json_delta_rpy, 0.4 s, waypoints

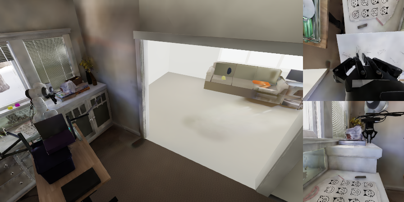R 429 -179 262, -2 0 -100, 97 23 -2, 20. Camera -2008 -5 1477, 63 -58 -52, -68 -73 0

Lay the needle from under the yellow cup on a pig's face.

{"arm": {"position": {"x": -0.9, "y": 8.1, "z": -43.3}, "rotation": {"roll": -0.2, "pitch": -0.9, "yaw": 0.3}, "grip": 0.23}}
